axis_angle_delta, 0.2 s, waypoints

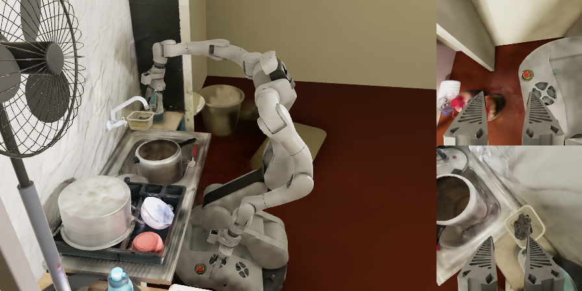R 456 -394 152, 22 13 -97, 72 -69 8, 93. L 74 326 -334, 37 10 -92, -14 -98 -17, 119. Base. Camera 8 1524 1206, 3 -82 -56, -100 -4 0

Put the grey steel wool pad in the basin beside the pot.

right position: 0.0 0.0 0.0; gripper: 9.5
left position: 0.0 0.0 0.0; rotation: -0.44 -0.89 -0.10 0.1
base: 1.0 0.0 0.1
